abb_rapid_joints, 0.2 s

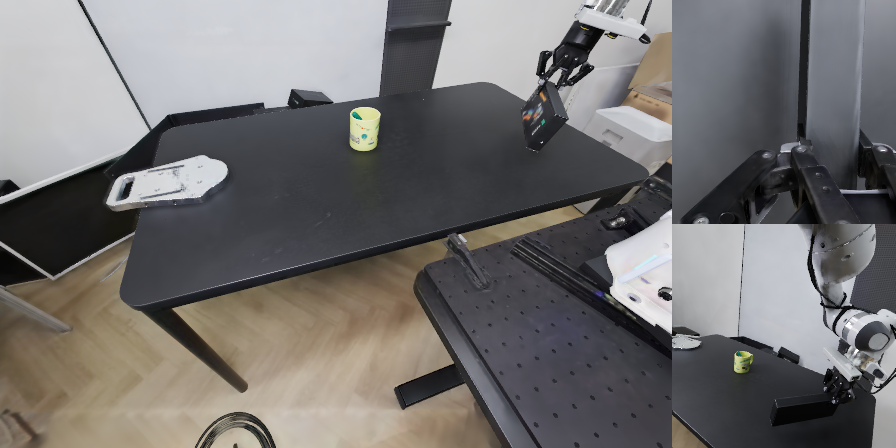R joints -52 38 21 -100 1 121 3, 519 -286 125, -10 33 -94, 61 77 21, 32. Camera -55 535 457, 65 -21 -73, -32 -95 -2
MoveAbsJ [-52.2,38.0,21.1,-100.3,0.6,121.0,2.9], vmax, fine, tool0;
g_MoveTo 31.6;

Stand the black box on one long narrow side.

MoveAbsJ [-43.8,40.6,17.4,-95.9,-7.4,115.0,11.3], vmax, fine, tool0;
g_MoveTo 0.1;
